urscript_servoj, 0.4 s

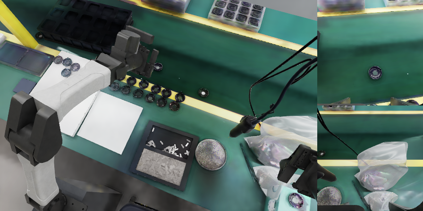R joints 0 72 71 -41 -1 0, 340 -303 227, 74 1 -67, 1 -100 0, 73. L joints -8 121 96 -15 -1 -1, 556 229 103, 76 -9 -65, -12 -99 0, 73. Camera 151 -3 762, 38 16 -91, 38 -93 0
servoj([-0.0054, 1.2654, 1.2431, -0.7082, -0.0129, -0.0042]) # right
rq_move(3) # right
servoj([-0.1361, 2.1117, 1.6798, -0.2700, -0.0134, -0.0183]) # left
rq_move(3) # left

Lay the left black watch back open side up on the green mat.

rq_move(1) # right
servoj([-0.1534, 2.2649, 1.7999, -0.2576, -0.0028, 0.0045]) # left
rq_move(1) # left
